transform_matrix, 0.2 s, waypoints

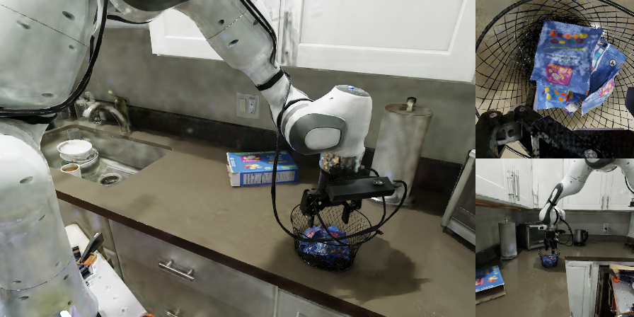R 568 -225 98, 1 1 -100, -82 57 0, 88. Camera -21 -502 596, 62 64 -45, 71 -70 0
matrix: -0.567 -0.824 0.006 0.568 -0.824 0.567 0.009 -0.225 -0.011 0.000 -1.000 0.098; gripper: 0.088

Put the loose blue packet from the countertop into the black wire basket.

matrix: -0.569 -0.822 0.006 0.568 -0.822 0.569 0.009 -0.225 -0.011 0.001 -1.000 0.098
